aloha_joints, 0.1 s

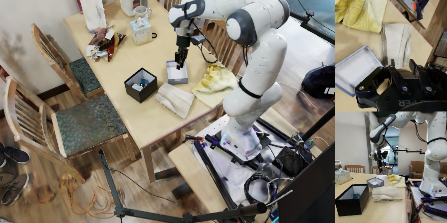R joints -13 6 8 -126 20 109 -44, 442 38 185, -33 37 -87, -40 78 48, 41. Camera -266 616 1133, 45 -31 -84, -57 -82 0
[-0.233, 0.100, 0.140, -2.206, 0.356, 1.902, -0.760, 0.47]

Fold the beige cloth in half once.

[-0.235, 0.105, 0.143, -2.210, 0.357, 1.908, -0.760, 0.47]
